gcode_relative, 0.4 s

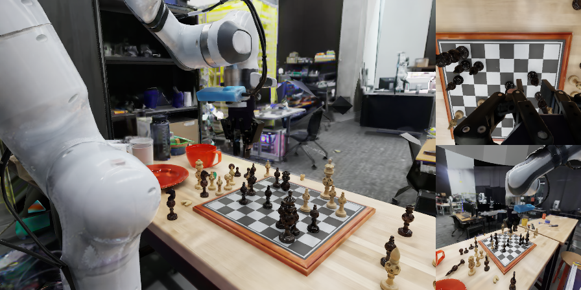R 403 89 192, -3 -5 -100, 0 100 -5, 28. Camera -104 -389 395, 64 72 -25, 75 -67 -1

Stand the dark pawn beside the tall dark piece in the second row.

G91 G1 X19.4 Y12.8 Z-28.8 A1.2 B-1.5 C0.5 S28.3
